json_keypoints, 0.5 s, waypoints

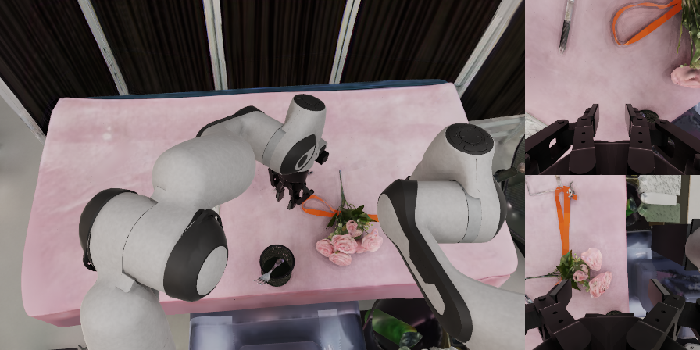R 327 -248 293, -3 1 -100, -100 0 3, 85. L 464 3 129, -24 12 -96, -66 -75 7, 31. Camera -13 54 1158, 47 1 -88, 0 -100 -1
{"right": {"points": [330.1, -248.3, 413.2, 378.9, -247.6, 291.7, 274.1, -247.4, 294.9]}, "left": {"points": [492.5, -11.3, 244.8, 446.8, -16.1, 131.0, 480.6, 22.4, 127.4]}}

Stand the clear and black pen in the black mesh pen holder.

{"left": {"points": [540.2, 38.7, 170.2, 529.8, 4.5, 52.8, 574.1, 30.8, 52.5]}}
